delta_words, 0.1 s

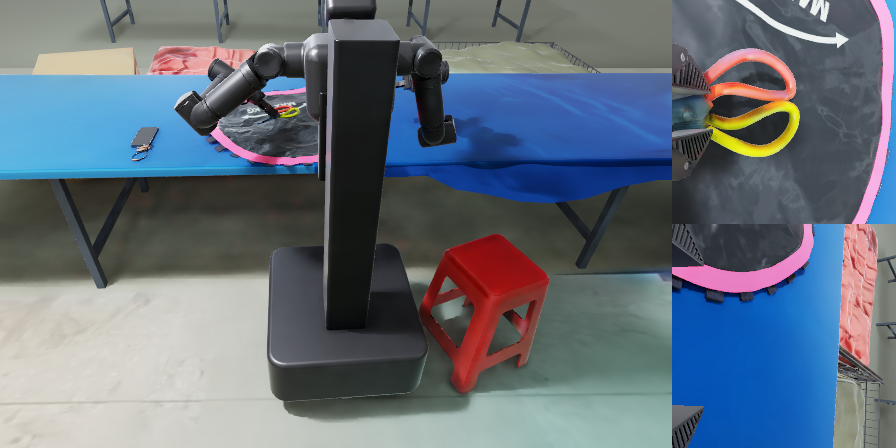R 293 735 1899, -32 54 78, 93 5 35, 108. L -243 801 1751, 46 75 47, 71 1 -71, 31. Camera 894, 2 62 78, 100 -3 0

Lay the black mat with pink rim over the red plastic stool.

R left 33 down 6 away 20 tipnear 1 tipleft 2 L right 0 tipaway 0 close 31
